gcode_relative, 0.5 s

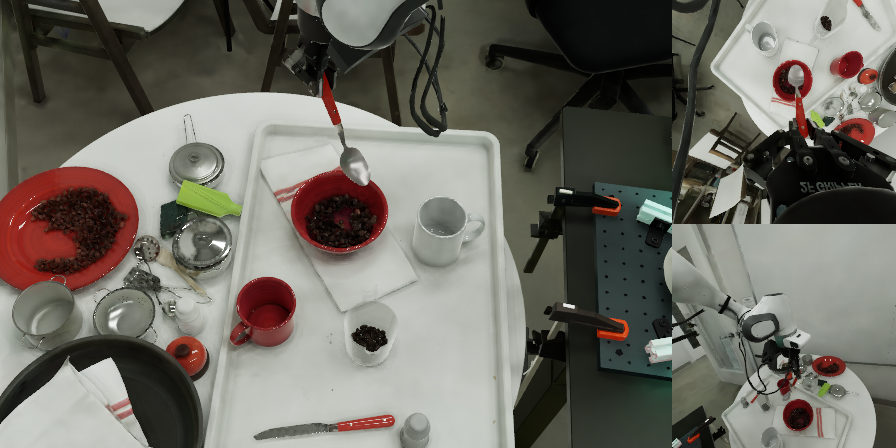R 568 -174 329, 6 -3 -100, 65 76 2, 18. Camera 441 567 1132, 8 -53 -84, -99 -14 0

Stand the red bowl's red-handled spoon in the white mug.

G91 G1 X-104.5 Y-11.2 Z-23.8 A-6.7 B-5.1 C-26.3 S0.0
